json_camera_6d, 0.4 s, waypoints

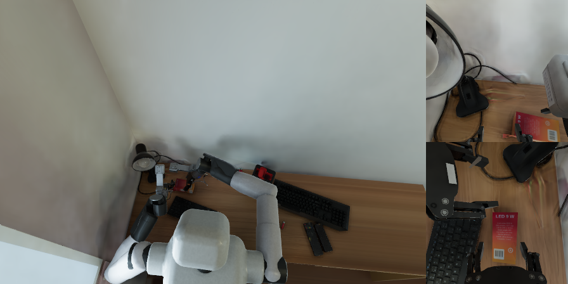R -151 232 1347, -42 47 78, 15 -81 57, 66. L -260 222 1306, -5 -21 98, 100 -3 5, 58. Camera 1362, 3 -54 -84
{"right": {"position": [-0.151, 0.232, 1.347], "rotation": [-0.897, -0.352, -0.269, 0.146, -0.809, 0.569], "gripper": 0.066}, "left": {"position": [-0.260, 0.222, 1.306], "rotation": [-0.017, -0.977, -0.213, 0.998, -0.029, 0.050], "gripper": 0.058}}

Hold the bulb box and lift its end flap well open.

{"right": {"position": [-0.183, 0.231, 1.362], "rotation": [-0.834, -0.441, -0.333, 0.190, -0.795, 0.576], "gripper": 0.066}, "left": {"position": [-0.259, 0.222, 1.306], "rotation": [-0.018, -0.977, -0.212, 0.998, -0.029, 0.049], "gripper": 0.058}}
